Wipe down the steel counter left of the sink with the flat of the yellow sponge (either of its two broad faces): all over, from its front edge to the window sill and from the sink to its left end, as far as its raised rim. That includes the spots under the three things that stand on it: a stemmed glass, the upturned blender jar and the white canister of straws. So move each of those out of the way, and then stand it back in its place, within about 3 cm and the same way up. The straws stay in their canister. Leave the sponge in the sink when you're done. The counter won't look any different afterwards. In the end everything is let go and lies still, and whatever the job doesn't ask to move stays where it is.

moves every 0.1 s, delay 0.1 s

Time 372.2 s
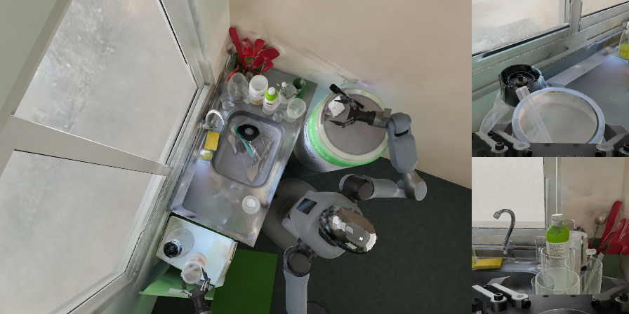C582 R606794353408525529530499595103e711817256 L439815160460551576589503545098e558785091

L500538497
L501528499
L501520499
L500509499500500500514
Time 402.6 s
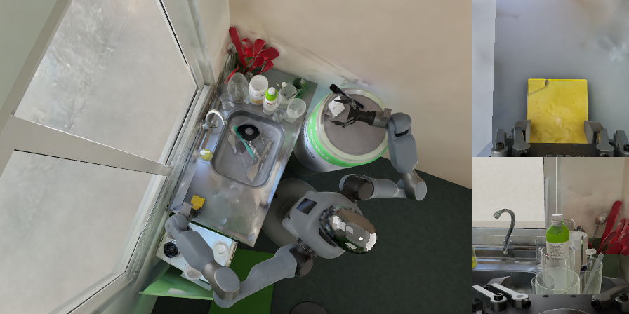C582 R606794353408525529530499595103e711817256 L435861236509596526592502461061e486744163

L462504510
L482504514
L498504519
L511503531
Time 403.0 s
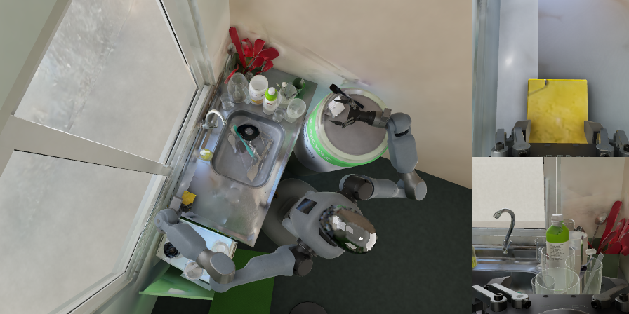C582 R606794353408525529530499595103e711817256 L424861242508596526592503462061e482749174

L517503540
L521503545
L521504544e498506521
L521504545e498507521
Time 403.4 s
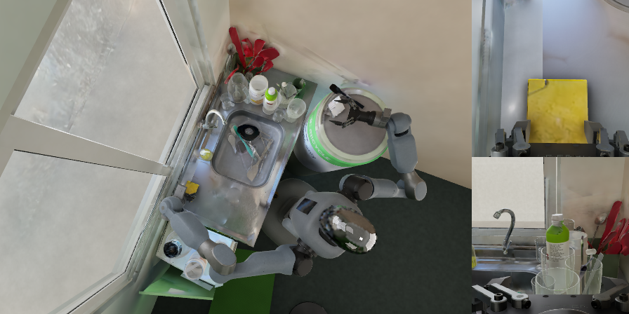C582 R606794353408525529530499595103e711817256 L429861258507596526593503462061e482749182

L520504545
L520504545
L519504543
L516504536
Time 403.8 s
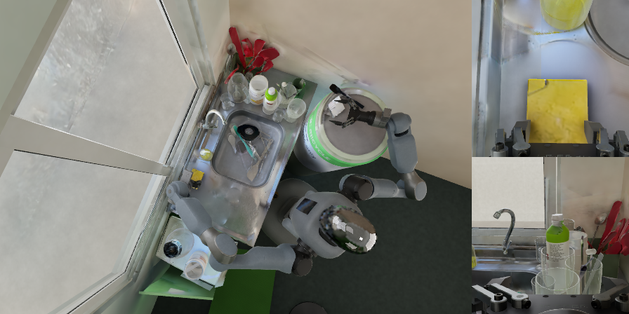C582 R606794353408525529530499595103e711817256 L436861275507596526593503462061e482751191

L513504529
L515504511
L521504497
L532504487
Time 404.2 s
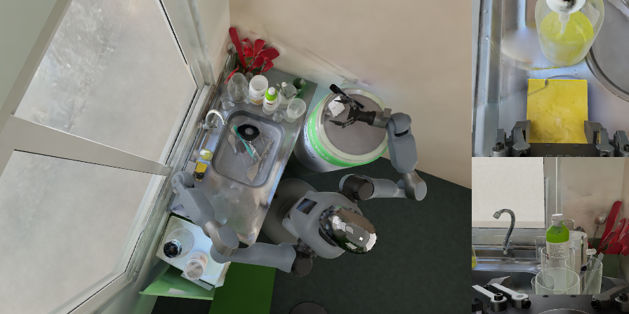C582 R606794353408525529530499595103e711817256 L441861284506596526593504462061e483751197

L539505483
L544505481
L547505479
L546505480
